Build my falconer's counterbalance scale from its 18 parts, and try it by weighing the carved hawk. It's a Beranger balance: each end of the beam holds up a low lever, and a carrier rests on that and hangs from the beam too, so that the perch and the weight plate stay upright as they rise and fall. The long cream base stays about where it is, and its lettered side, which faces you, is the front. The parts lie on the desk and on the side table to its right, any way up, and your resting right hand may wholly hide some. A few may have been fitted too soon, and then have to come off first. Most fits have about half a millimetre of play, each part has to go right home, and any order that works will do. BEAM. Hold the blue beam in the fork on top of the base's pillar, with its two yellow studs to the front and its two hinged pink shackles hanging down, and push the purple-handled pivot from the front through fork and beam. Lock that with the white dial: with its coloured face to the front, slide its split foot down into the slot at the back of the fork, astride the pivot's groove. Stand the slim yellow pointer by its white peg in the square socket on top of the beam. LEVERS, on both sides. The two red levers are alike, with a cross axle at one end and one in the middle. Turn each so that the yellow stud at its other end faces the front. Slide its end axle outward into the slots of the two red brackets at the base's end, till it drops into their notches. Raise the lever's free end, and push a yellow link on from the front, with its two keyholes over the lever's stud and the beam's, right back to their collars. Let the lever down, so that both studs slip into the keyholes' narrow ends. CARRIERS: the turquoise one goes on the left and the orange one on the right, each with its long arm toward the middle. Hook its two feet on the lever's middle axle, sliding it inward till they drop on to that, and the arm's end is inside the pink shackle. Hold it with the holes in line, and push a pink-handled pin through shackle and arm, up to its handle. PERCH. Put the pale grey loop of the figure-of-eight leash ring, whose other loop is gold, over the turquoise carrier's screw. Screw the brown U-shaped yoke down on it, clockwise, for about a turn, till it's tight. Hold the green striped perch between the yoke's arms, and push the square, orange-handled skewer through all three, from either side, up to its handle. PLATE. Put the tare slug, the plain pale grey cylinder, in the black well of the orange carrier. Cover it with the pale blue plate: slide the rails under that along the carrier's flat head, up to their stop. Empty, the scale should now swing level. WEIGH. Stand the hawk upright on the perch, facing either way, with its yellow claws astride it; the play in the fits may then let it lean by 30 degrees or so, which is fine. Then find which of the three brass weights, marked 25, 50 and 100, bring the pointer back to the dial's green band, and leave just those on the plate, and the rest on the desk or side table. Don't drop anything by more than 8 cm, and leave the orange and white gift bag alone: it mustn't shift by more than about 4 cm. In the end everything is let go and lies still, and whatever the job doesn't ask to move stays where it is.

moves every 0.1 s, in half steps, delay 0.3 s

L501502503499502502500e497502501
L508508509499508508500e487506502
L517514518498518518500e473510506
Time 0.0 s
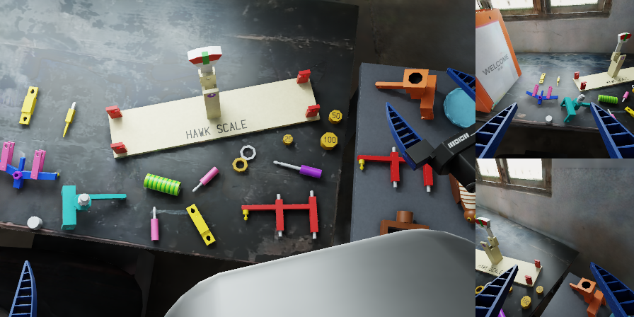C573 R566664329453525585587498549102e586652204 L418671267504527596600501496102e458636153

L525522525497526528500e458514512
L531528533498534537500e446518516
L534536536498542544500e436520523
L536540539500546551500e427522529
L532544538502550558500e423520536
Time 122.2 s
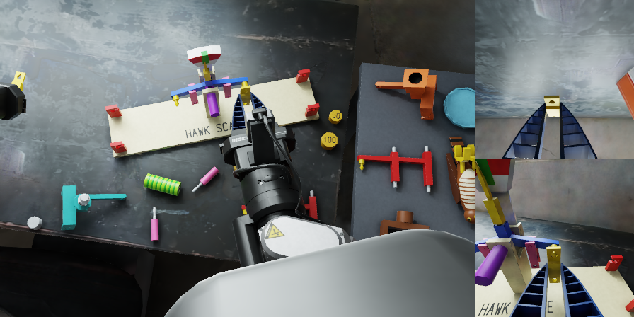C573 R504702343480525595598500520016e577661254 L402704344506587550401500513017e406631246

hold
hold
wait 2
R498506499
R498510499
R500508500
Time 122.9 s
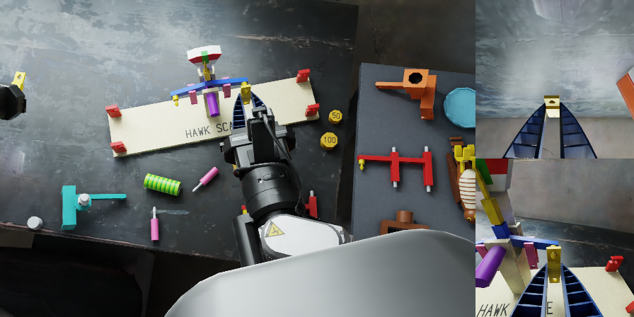C573 R504703343481525595598500520016e576660255 L402704344506587550401500513017e406631246

R496508499
R496510499
R495514496
R497510497
R499506497
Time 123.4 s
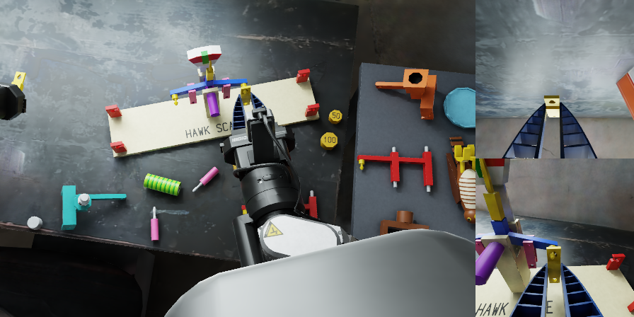C573 R504704343481526595598500520016e576661255 L402704344506587550401500513017e406631246

R500502500e501498509
Re501498509
hold
hold
hold
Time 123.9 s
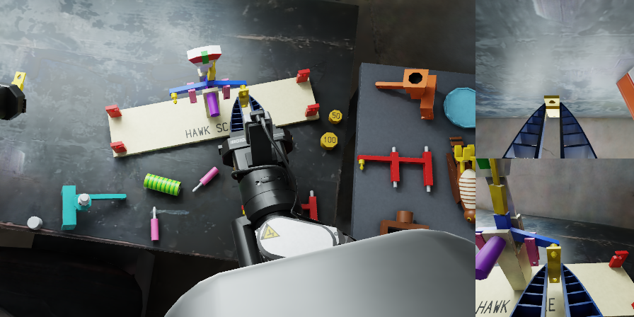C573 R503706343480526595598500520016e575661255 L402704344506587550401500513017e406631246

R500500500500500500514
R501502498500500500510
R500500500500500500508
hold
hold
hold
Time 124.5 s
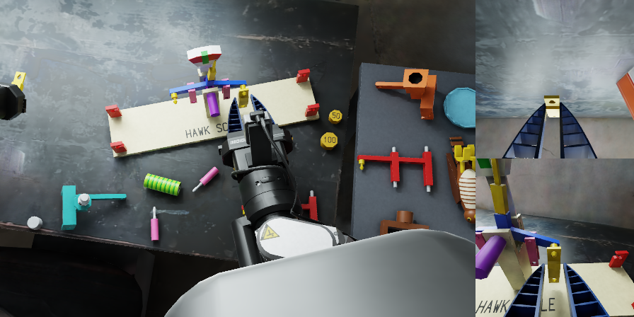C573 R503706343480526595598500520026e575660255 L402704344506587550401500513017e406631246

R501498490
R504496480
R505490470
R507484466
R503474472
R503468478
R501462484
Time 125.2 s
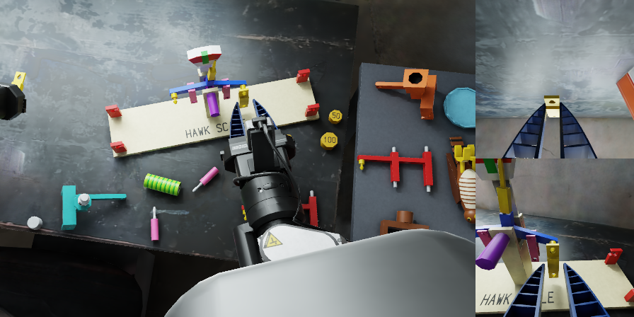C573 R504704339481526595598500520026e577661254 L402704344506587550401500513017e406631246

R502462486
R501476492
R501492498
hold
hold
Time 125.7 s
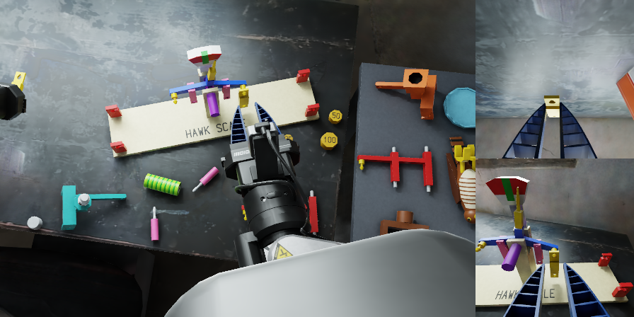C573 R505696335480525595598499521026e581660251 L402704344506587550401500513017e406631246

R517508499496502499500e508498494
R558526496485510499500e530496480
R612548486475518500500e557488460
R656558473468524500500e580478440
R683558454465526499500e594464423
R691542438463524498500e599448416
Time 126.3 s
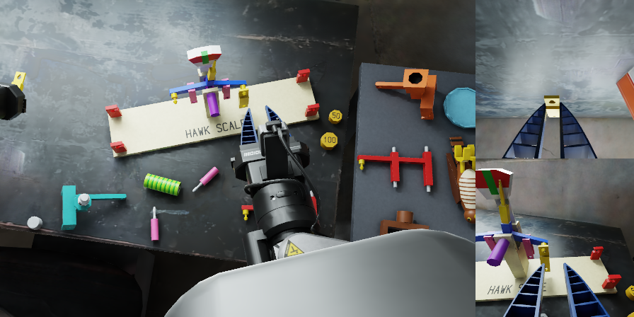C573 R513699334484532593599501516026e586659248 L402704344506587550401500513017e406631246

R680520426465520497500e597432416
R656496422472516497500e588422423
R623482424475510498500e574418434
R587474434479502500500e559422448
R557472449485500499500e543436464
